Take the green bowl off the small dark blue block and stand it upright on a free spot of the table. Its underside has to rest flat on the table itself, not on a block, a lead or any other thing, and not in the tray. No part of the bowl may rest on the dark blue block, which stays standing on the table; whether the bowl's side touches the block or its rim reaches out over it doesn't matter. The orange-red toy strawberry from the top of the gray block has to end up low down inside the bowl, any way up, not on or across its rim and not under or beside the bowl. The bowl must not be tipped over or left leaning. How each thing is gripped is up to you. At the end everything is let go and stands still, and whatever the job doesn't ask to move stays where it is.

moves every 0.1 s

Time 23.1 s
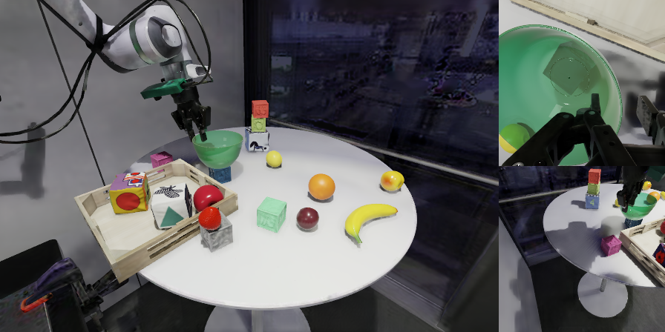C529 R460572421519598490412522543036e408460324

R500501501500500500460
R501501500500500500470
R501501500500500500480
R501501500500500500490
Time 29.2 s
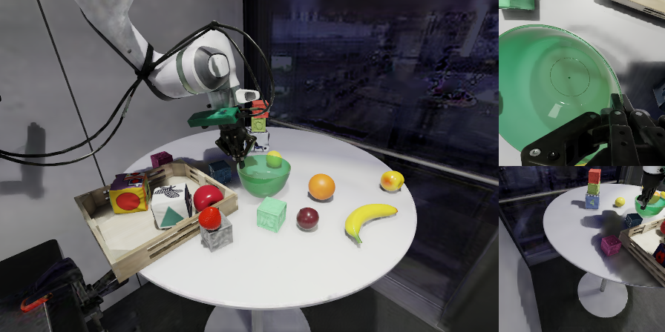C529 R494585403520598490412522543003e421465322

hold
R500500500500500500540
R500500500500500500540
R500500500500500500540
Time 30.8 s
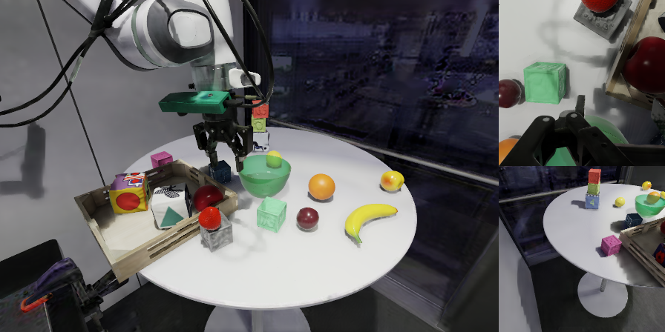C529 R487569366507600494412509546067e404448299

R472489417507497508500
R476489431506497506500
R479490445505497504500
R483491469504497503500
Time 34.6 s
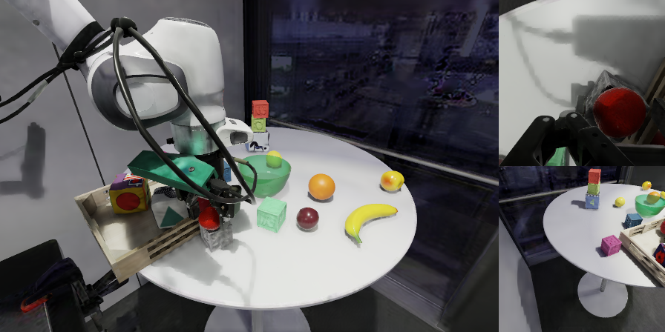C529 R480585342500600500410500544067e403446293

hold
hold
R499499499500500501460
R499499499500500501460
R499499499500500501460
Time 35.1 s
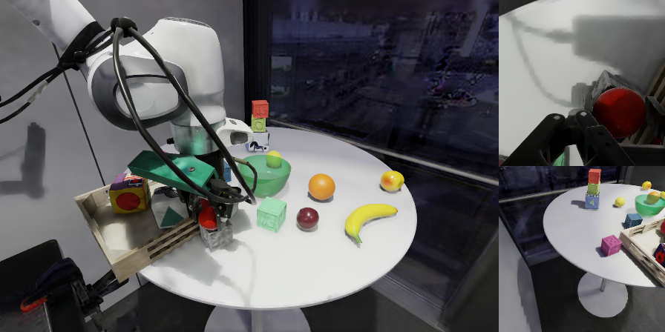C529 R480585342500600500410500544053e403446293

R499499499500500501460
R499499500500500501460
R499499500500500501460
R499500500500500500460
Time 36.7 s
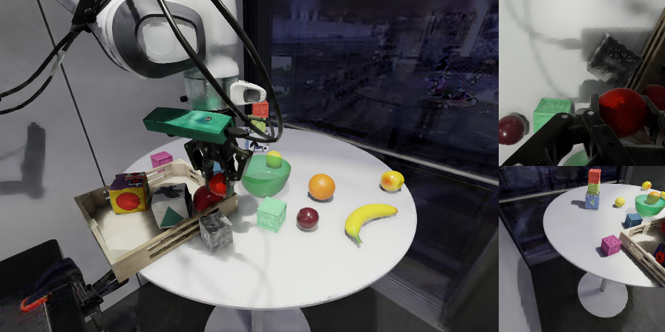C529 R487569353501600501409501543043e402446294

R540502573
R545510575
R548513576
R549511574
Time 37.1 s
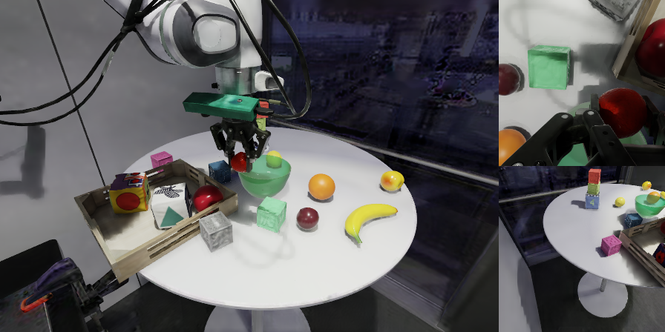C529 R497569374500600502409499543043e413452304

R549509572
R543508561
R537507551
R526506533
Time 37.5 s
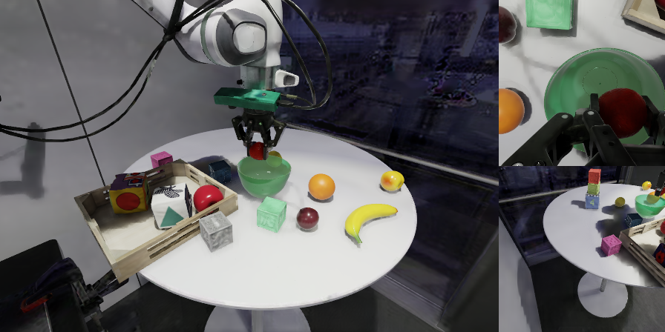C529 R506570390499600501409499542043e423461314

R518504519
R511502508
R507500503
R505500501
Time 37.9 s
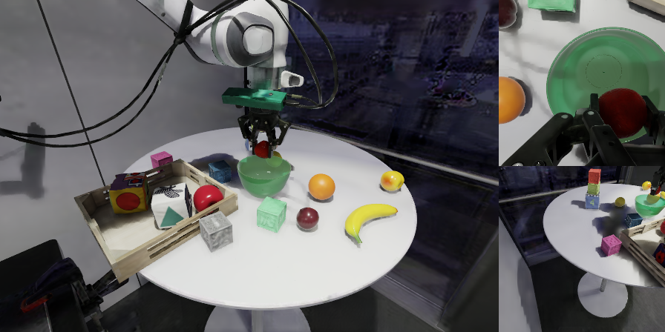C529 R509571395499600501410499543043e426465317

R504500501
R503501501
R501502501
R501502500
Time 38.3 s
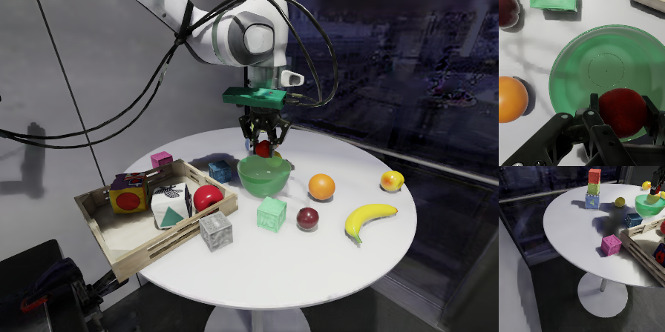C529 R510571395500600500410500544043e427466318

hold
hold
hold
hold
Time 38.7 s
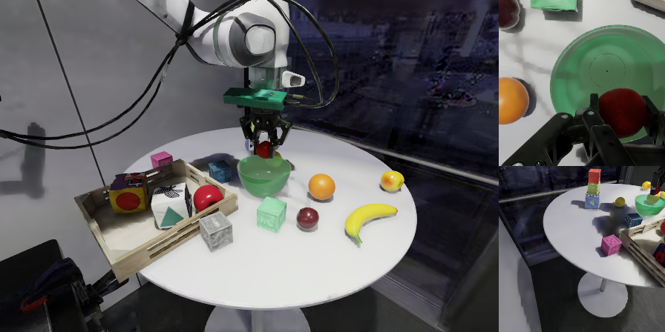C529 R510572395500600500410500544043e427466317

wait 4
R499513500
R499526500
R500544500
R500558500
R501560500
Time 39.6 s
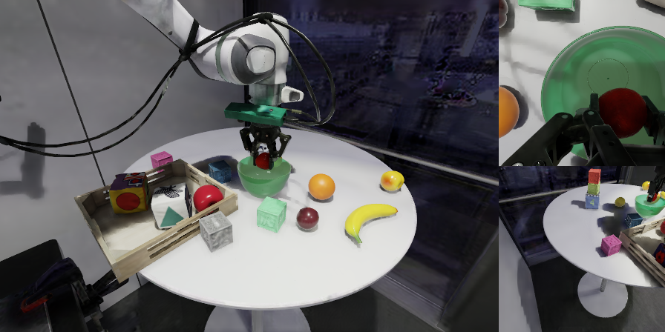C529 R510583395499600499410499544043e430470320

R501556500
R501541500
R501529501
R501515500
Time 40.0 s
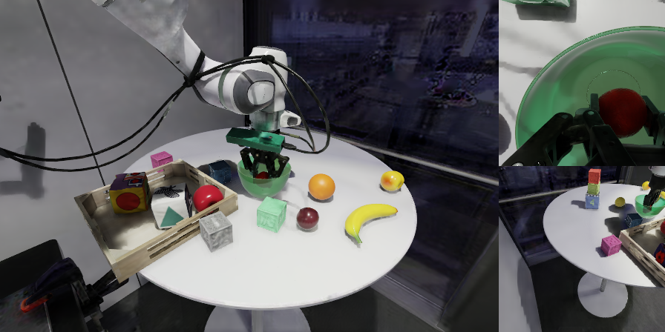C529 R510595395498600499410499544043e434475322

R501506500
R501502500
R501500500
hold
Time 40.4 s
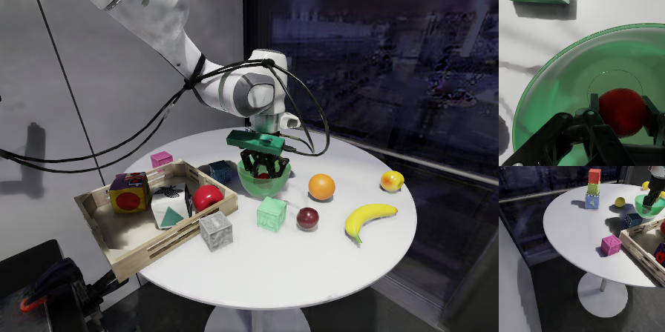C529 R510597395499600500410499544043e434476322

hold
R499501498
R499500498
R499499498
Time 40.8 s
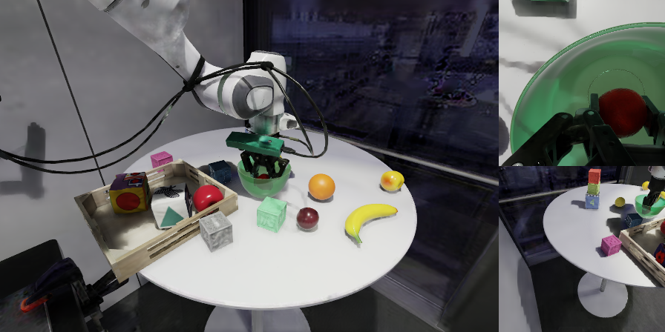C529 R510598395500600500410500544043e434476322

R499498498
R499497498500500500515
R499497499500500500515
R499497499500500500515
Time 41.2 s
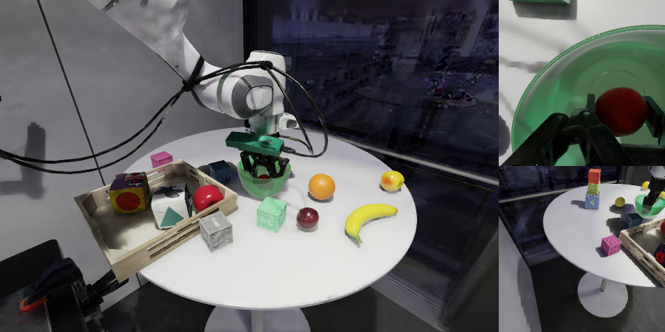C529 R510597395500600500410500544053e433475322

R499498500500500500508
R499487500
R500476500
R499456499
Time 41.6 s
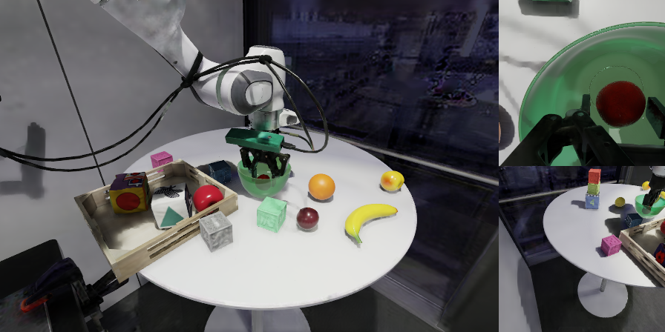C529 R511593395501600501410501544058e432473322

R498441498
R497431497
R496427498
R497436499
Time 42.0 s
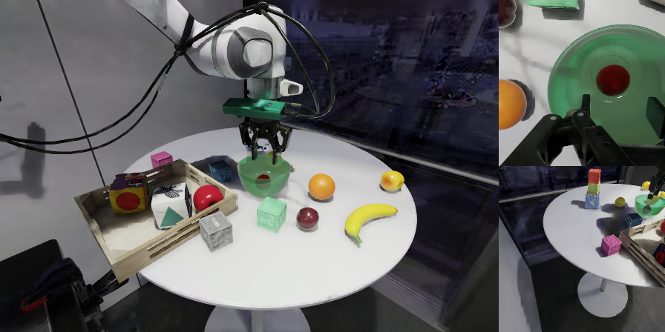C529 R511574395502600500410502544058e427466318

R497447500
R498469502500500503500
R499487503500500503500
R499499504500499504500
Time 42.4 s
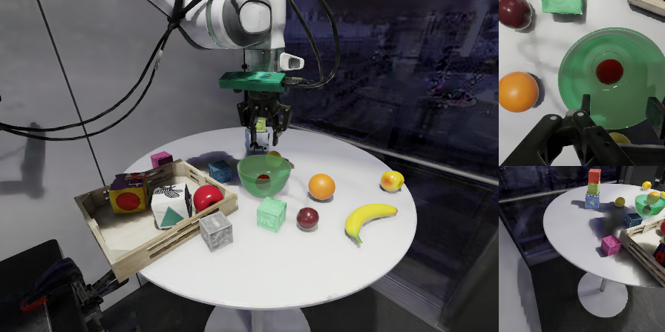C529 R510563394503600500410503544058e424462315

R500503504500499504500
R500503504500499504500
R501503505500499503500
R502502506501499503500
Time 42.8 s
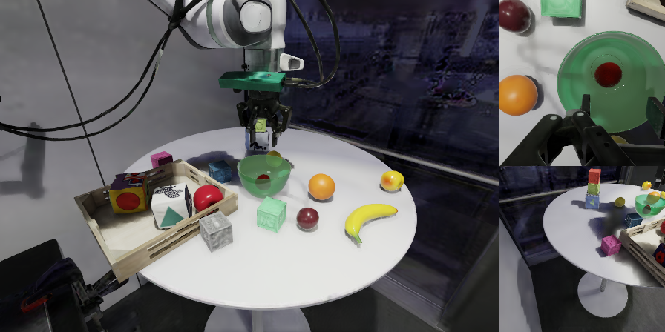C529 R510563393502600499410502544058e424463315

R502502506
R502502505
R501501503
hold
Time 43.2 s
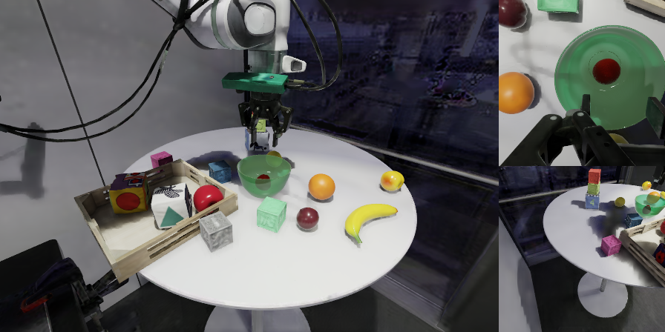C529 R510564395500600500410500544058e426464316

hold
hold
hold
hold
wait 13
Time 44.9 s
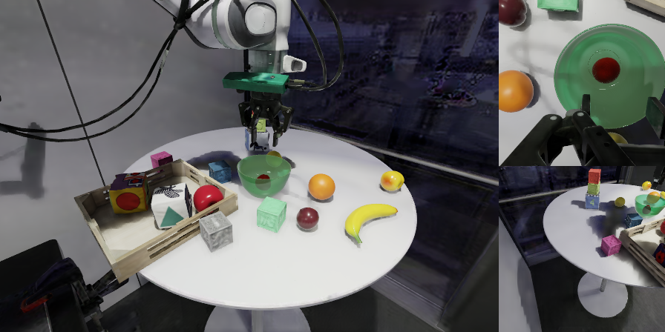C529 R510563395500600500410499543058e426464316

hold
hold
hold
hold
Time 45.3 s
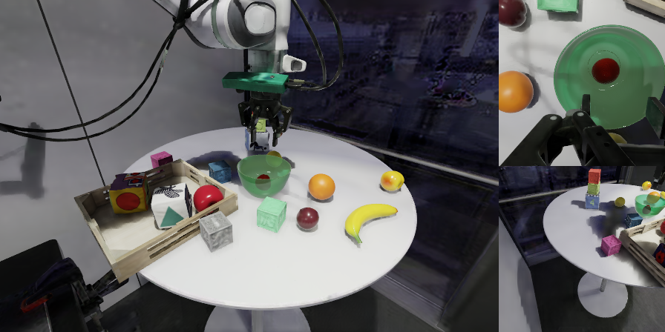C529 R510563395499600500410499543058e426464316

done
